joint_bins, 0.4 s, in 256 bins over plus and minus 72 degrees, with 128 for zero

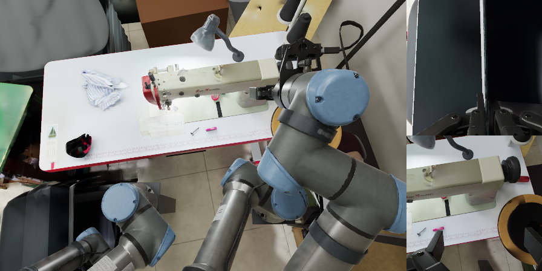R joints 61 -145 115 -86 -76 -28, 264 -187 420, 48 -1 -88, 1 -100 1, 88. L joints 223 -31 144 -225 -130 125, -226 562 -130, 29 64 -71, 10 -76 -64, 8. Camera -26 -7 986, 29 1 -96, -1 -100 -1

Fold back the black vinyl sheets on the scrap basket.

128 128 128 128 128 128 255 128 128 128 127 128 128 0
